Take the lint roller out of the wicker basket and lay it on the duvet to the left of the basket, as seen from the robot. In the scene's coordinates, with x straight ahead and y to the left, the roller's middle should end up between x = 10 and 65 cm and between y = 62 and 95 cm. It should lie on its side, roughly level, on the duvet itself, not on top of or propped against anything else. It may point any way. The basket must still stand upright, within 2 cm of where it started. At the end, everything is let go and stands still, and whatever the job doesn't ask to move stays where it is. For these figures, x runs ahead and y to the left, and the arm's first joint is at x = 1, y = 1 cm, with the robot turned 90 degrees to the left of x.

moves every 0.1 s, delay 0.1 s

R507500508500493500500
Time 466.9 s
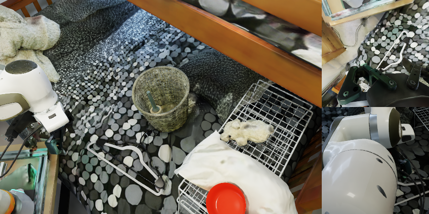C559 R417697328507598479510520597088e310612284

R515501516501487500500
R527501530502475501500
R538501541502466501500
R546501549501459502500
R550502554501456502500
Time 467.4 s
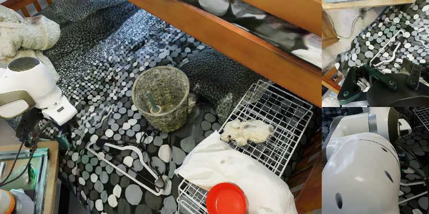C559 R426698337514598485482518597088e318609284

R552503556501455503492
R553504556502455504492
R553504556502455504490
R554505556502454503500
R555505556502454502492
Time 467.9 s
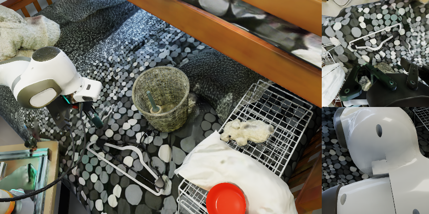C559 R443699356518598497433515573075e339604288

R554505557502454502495
R555506557502454502490
R555507557502454502494
R556508558502454501490
R557509558503454501495
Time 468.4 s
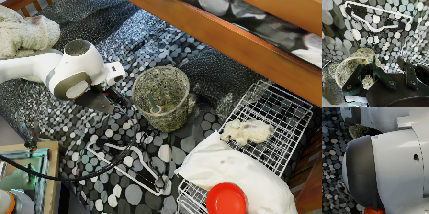C559 R460702375514599509404511525064e363606295

R557511559503454501488
R558513559503454501493
R553515556503457501490
R549516553502460502500
R540515544501468502495
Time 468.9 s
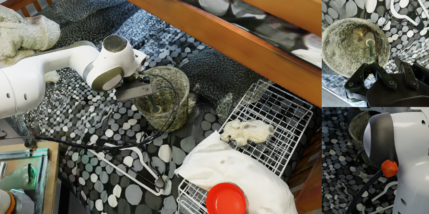C559 R477707393506598519405511472047e385615302

R533513536501475501500
R523507524501484501500
R515501515500490501500
R509496508499494500500
R505494505499496500500
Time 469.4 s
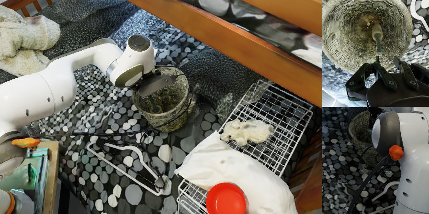C559 R485712401501598521412511454045e398624307

R503494503499497500500
R502495502
R503497501
R502499501
hold
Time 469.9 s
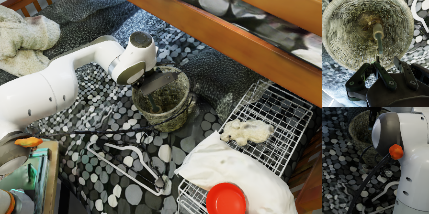C559 R485710402500598521413510452045e399625308

hold
hold
hold
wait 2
R502510501499497500500
R503521504498493501500
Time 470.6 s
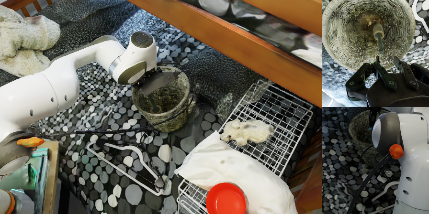C559 R486711402500598520413510451045e400627308

R505539508497488502500
R507553512497484503500
R507559514498484504500
R507559515498485504500
R505550514499489503500
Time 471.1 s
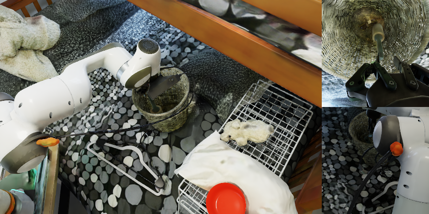C559 R486728404493599515423505436045e406635312

R504542513500492502500
R503529510500495501500
R502521508
R503510506
R503504505
